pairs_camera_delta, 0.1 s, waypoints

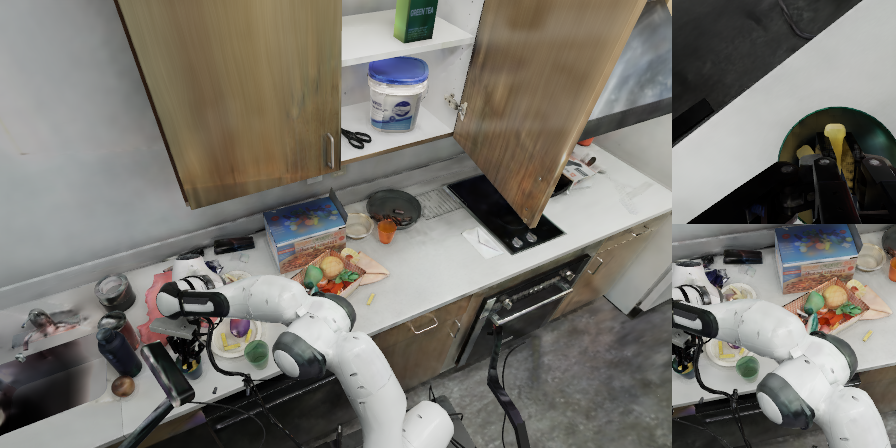R -457 427 1230, -10 96 24, -97 -15 20, 11. Camera 1251, 0 -71 -70

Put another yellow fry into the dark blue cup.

position x=-2 y=+4 z=+6 rotation rx=+1.4 ry=-2.1 rz=+0.2 grip=+14
